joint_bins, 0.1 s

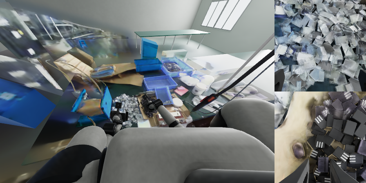R joints 7 11 -27 -104 -1 59 -5, 492 -28 31, 45 26 -85, 49 -87 -1, 25. L joints 48 24 3 -148 7 45 -1, 387 191 104, 76 -7 -65, -9 -100 0, 89. Torso joints 706. Base. Camera 62 60 694, 70 0 -72, 0 -100 0

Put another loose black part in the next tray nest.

128 128 128 128 128 128 128 21 128 128 128 128 128 128 128 252 128 128 128 128
